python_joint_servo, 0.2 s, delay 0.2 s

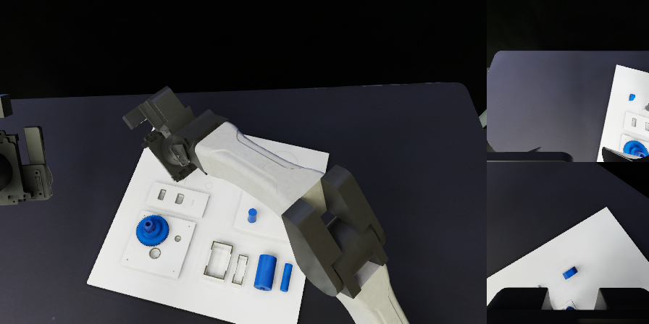R joints 39 134 113 -35 1 0, 429 95 46, 43 33 -84, 62 -78 1, 10. L joints 14 75 71 -41 9 11, 337 312 219, 71 1 -70, -1 -100 -2, 73. Camera 2 10 820, 49 -5 -87, -9 -100 0
right.servo_j([0.676, 2.347, 1.966, -0.615, 0.010, 0.004])
right.gripper.move(0.010)
left.servo_j([0.237, 1.317, 1.247, -0.720, 0.157, 0.184])
left.gripper.move(0.073)

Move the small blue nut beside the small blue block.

right.servo_j([0.678, 2.336, 1.929, -0.586, 0.009, 0.016])
right.gripper.move(0.000)
